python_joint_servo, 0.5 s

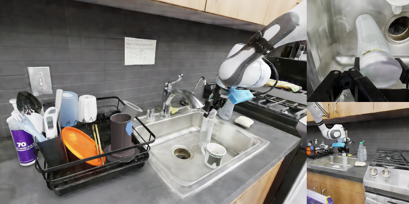R joints 3 4 -11 -139 10 158 -18, 548 -75 75, 26 1 -97, -2 100 0, 58. Camera 100 576 408, 76 -53 -37, -54 -84 8
arm.servo_j([0.060, 0.076, -0.193, -2.426, 0.168, 2.762, -0.306])
arm.gripper.move(0.058)

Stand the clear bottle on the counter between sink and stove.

arm.servo_j([-0.065, -0.335, -0.337, -2.427, 0.103, 2.288, -0.464])
arm.gripper.move(0.018)
